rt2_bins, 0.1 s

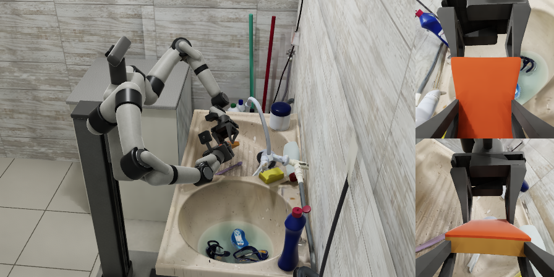R 371 6 141, 19 96 -22, 82 -3 57, 57. L 383 46 132, 15 -95 -29, -80 6 -60, 49. Camera 450 -1479 1204, -8 82 -56, 100 9 0

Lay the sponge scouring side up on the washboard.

0 127 128 128 128 128 128 0 128 128 128 128 128 128 147
